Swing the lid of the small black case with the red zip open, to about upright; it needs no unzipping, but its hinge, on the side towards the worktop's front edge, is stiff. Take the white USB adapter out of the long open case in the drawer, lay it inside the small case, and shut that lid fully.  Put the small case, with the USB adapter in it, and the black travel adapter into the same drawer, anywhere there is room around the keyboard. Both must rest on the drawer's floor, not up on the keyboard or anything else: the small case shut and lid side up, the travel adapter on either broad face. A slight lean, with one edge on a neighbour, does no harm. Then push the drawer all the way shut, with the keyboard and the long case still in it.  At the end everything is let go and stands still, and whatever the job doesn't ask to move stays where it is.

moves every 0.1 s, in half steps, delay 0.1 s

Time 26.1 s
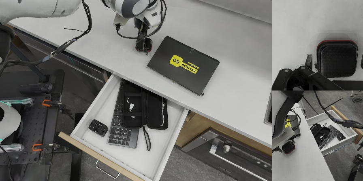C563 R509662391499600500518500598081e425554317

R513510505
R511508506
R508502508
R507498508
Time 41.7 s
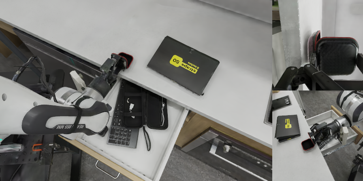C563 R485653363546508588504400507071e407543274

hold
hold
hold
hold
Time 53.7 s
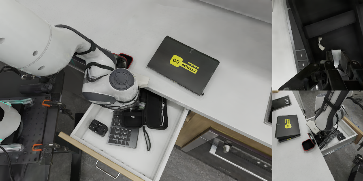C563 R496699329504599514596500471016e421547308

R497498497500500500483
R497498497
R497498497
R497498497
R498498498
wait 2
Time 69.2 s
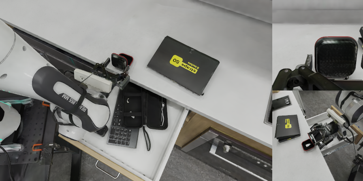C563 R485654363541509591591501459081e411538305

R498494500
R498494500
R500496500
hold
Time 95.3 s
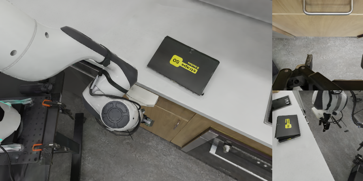C563 R504689315516594530589500454081e417543306

R488504499
R497504503
R503504505
R505504503
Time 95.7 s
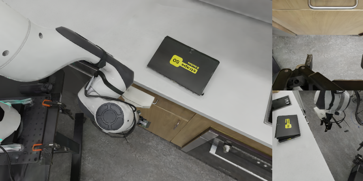C563 R501689314516594530589500454081e415542306

R506504501
R506504499
R504504499
R504504499
R504504499
R504504499
R504504499
R504504499
R504504499
R506502499
R506502501
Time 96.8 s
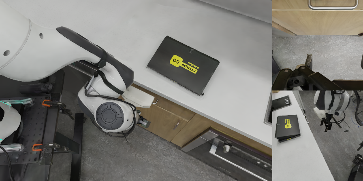C563 R501689314516594530589500454081e416542306

R504500501
hold
hold
hold
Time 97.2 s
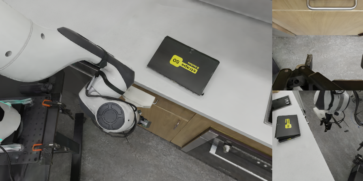C563 R502689314516594530589500454081e416542306

hold
hold
hold
hold
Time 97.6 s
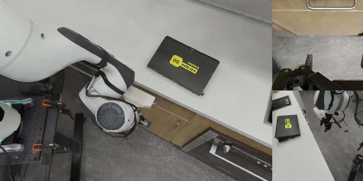C563 R502689314516594530589500454081e416542306

done
